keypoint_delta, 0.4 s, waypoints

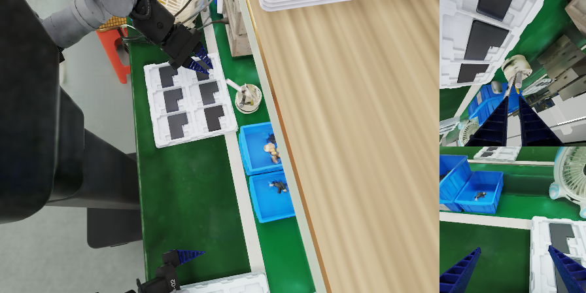R -26 568 -142, 79 56 26, 31 0 -95, 103. L -35 577 420, 67 72 -20, 62 -39 68, 18. Camera 707, 0 96 29, 100 0 0

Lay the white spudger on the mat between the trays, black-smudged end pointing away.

R500500500 L532508508484515496518476483
